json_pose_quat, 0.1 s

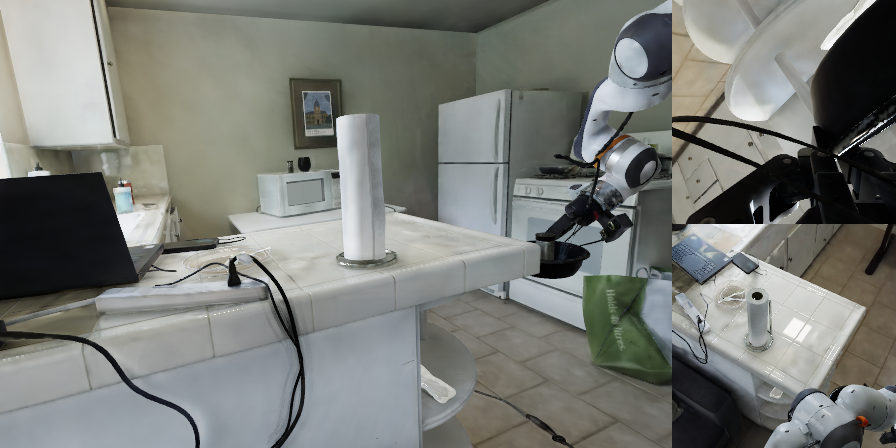R 465 -377 263, 59 57 -57, -29 81 51, 11. Camera 243 692 539, 65 -73 -19, -75 -66 -7
{"arm": {"position": [0.465, -0.377, 0.263], "rotation": [0.346, -0.042, 0.886, 0.306], "gripper": 0.011}}

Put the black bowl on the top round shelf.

{"arm": {"position": [0.466, -0.376, 0.238], "rotation": [0.352, -0.045, 0.881, 0.314], "gripper": 0.000}}
